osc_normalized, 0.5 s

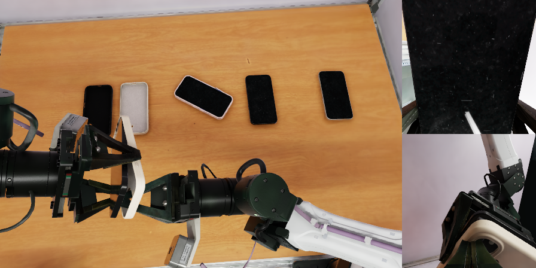R 141 92 348, -1 96 29, -4 -29 96, 0. L 174 97 362, 3 -89 -46, 49 -39 78, 75. Camera 58 -6 816, 35 -2 -94, -7 -100 -1

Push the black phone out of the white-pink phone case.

[0.007, -0.117, -0.030, -0.008, -0.005, -0.043, 1.00, 0.005, 0.010, -0.004, -0.005, -0.002, 0.021, -0.31]
